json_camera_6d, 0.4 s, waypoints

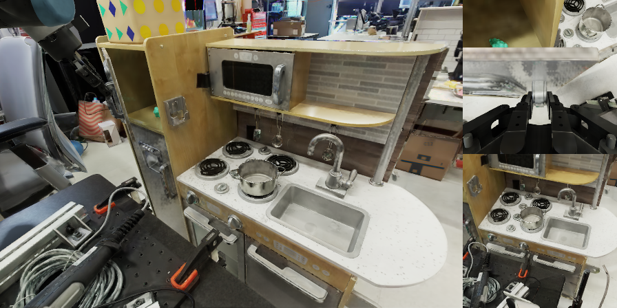R -349 -179 621, 42 63 65, 48 46 -75, 19. Camera 578, -5 -84 -54
{"arm": {"position": [-0.349, -0.179, 0.621], "rotation": [0.773, -0.624, 0.112, 0.477, 0.456, -0.751], "gripper": 0.019}}

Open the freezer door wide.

{"arm": {"position": [-0.351, -0.178, 0.621], "rotation": [0.779, -0.617, 0.109, 0.474, 0.466, -0.747], "gripper": 0.000}}
